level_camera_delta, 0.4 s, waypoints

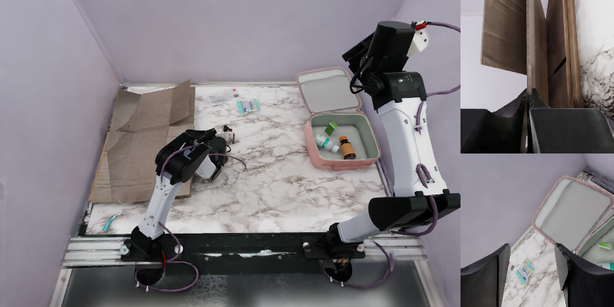R 365 448 564, 39 32 87, 69 53 -50, 53. L -166 798 556, -55 3 84, 2 100 -2, 4. Camera 854, 0 87 49, 100 0 0

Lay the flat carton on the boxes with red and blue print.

R500500500500500500501 L503501501499503501496
